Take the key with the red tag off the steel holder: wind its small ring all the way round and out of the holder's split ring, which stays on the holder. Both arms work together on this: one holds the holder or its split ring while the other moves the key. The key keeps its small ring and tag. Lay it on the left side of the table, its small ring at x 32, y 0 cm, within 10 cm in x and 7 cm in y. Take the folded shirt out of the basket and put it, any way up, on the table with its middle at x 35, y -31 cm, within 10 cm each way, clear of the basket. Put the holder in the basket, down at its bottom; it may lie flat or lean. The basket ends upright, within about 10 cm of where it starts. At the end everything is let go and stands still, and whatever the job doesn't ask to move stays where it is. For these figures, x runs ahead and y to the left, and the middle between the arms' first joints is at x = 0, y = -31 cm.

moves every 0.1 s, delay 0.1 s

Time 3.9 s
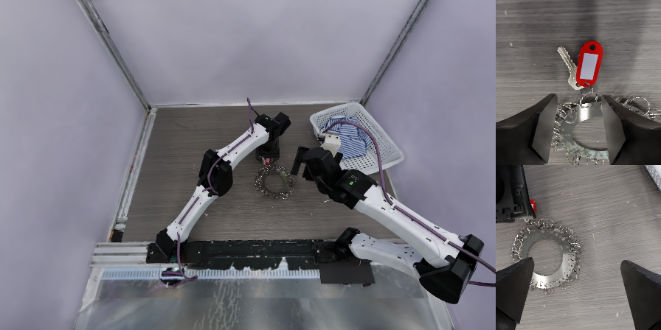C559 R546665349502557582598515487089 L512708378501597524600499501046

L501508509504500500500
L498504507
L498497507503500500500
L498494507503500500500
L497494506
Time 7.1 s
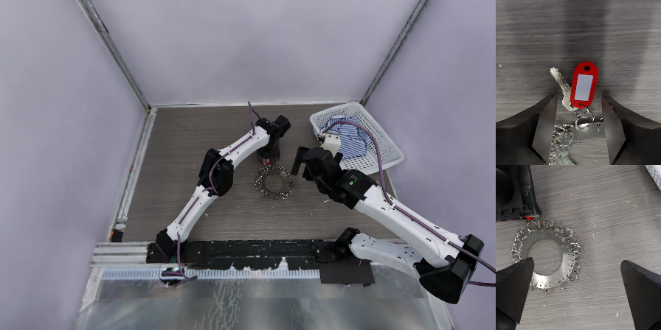C559 R546665349502557582598515487089 L513712380501596527600498501046

hold
hold
L500500500500500500460
L500500500500500500460
L500499500500500500466
L500500500500500500478
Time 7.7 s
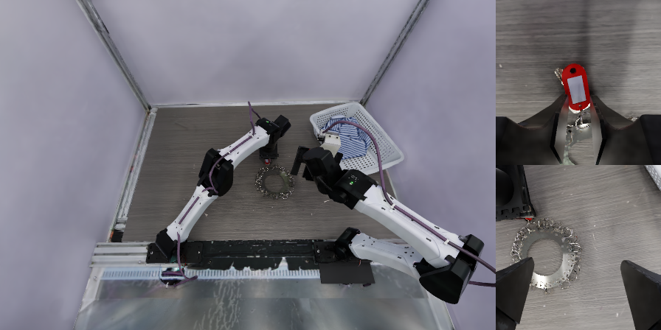C559 R546665349502557582598515487089 L513712380501596527600498501023

L500500500500500500478
L500500500500500500478
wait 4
L500499500503500500490
L500498500505500500490
L500497500509500500490
L500495501512500500490
L501494502515501500490
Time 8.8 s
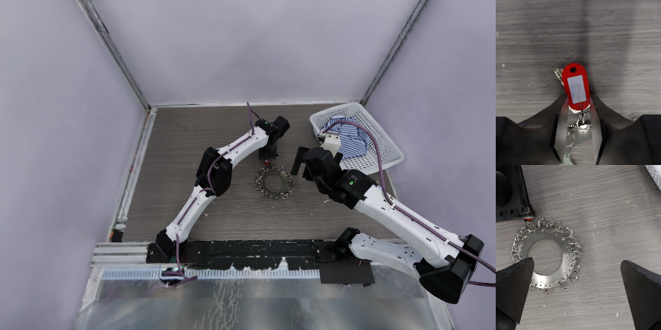C559 R546665349502557582598515487089 L512712380502595530600498501023

L505493503517501500490
L509491503520502499490
L510490504521502499490
L510489504523502499490
L510487505524502498490
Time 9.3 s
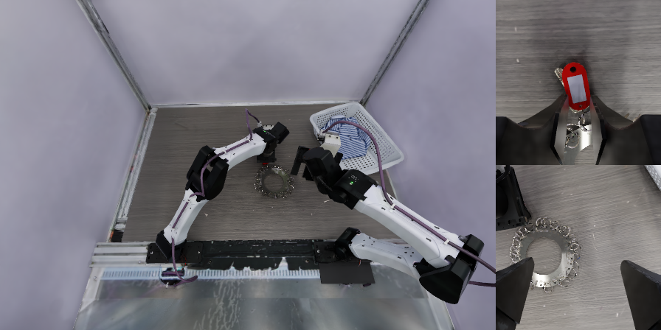C559 R546665349502557582598515487089 L510711380500589545600500500023

L510486505526502498490
L510484505527502498490
L509481504528503497490
L509478503529504497490
L506470498529508495490
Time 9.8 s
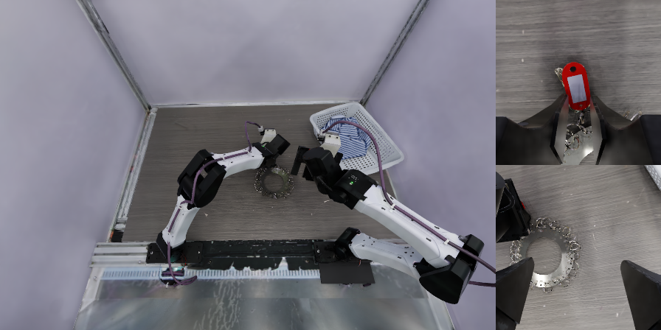C559 R546665349502557582598515487089 L510710379501575566600501498023

L504463494528511494490
R497501500499497500460 L503454489527515492490
R493503499498494500460 L505446488527517490490
R489504499497489500460 L507442486528519489490
R486505499497486499460 L508442485527520489490
